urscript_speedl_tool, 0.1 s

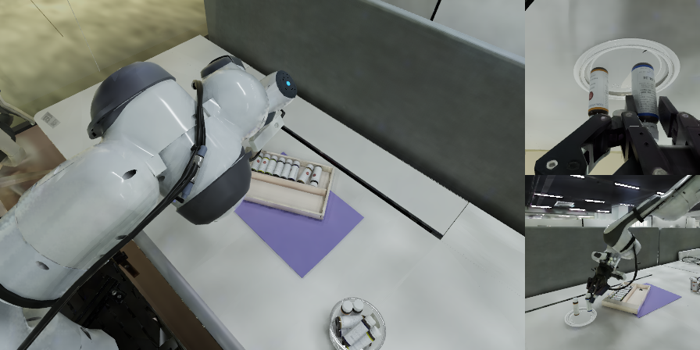R -127 755 767, -53 77 36, -58 -3 -81, 22. Camera 833, 0 79 61, 100 0 0

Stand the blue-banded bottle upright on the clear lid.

speedl(in_tool([0.006, 0.002, 0.001, 0.00, 0.00, 0.00]), a=5)
rq_move(254)
